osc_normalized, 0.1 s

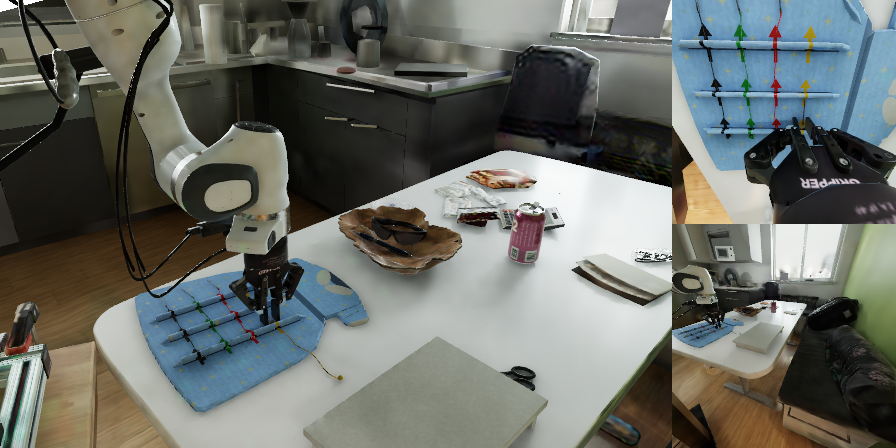R 435 239 23, 0 0 -100, 98 22 0, 20. Camera 277 -510 572, 32 84 -44, 93 -36 0

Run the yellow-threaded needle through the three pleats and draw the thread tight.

[-0.001, -0.003, 0.000, 0.000, 0.000, 0.000, 0.55]
